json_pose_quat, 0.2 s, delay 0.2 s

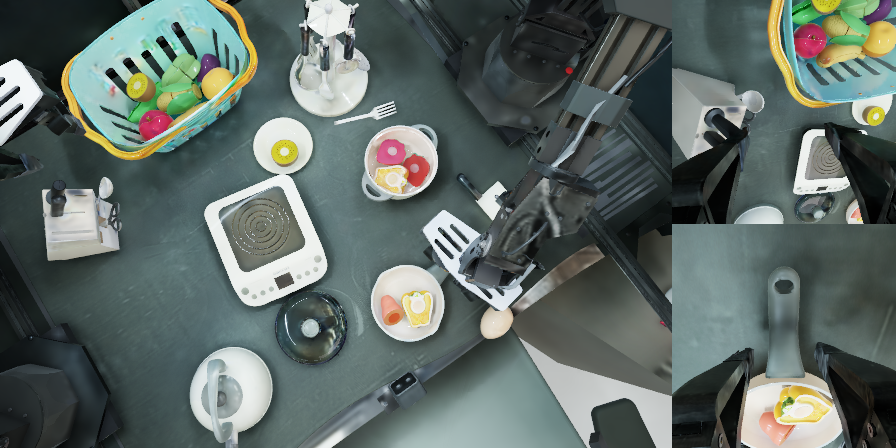R -190 -161 33, 1 0 -100, -99 -12 -1, 46. L 216 180 219, 13 -19 -97, -2 -98 19, 60. Camera -123 13 716, 13 -10 -99, -58 -81 1
{"right": {"position": [-0.190, -0.161, 0.033], "rotation": [0.002, -0.748, 0.664, -0.003], "gripper": 0.046}, "left": {"position": [0.216, 0.180, 0.219], "rotation": [0.097, 0.993, -0.005, 0.066], "gripper": 0.060}}

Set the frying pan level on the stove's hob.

{"right": {"position": [-0.190, -0.162, 0.022], "rotation": [0.004, -0.746, 0.665, -0.003], "gripper": 0.045}, "left": {"position": [0.217, 0.180, 0.219], "gripper": 0.062}}
